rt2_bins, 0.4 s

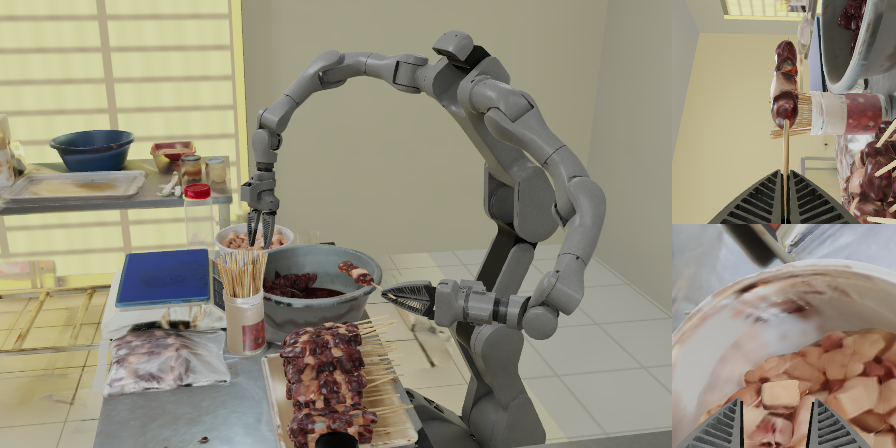R 503 -344 79, 13 11 -98, 63 -77 0, 49. L 384 404 225, 77 -64 -1, -1 1 -100, 2. Camera 968 1692 905, -32 -88 -34, -94 34 0

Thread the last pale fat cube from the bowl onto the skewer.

0 130 130 115 128 128 128 150 128 128 128 128 128 128 255
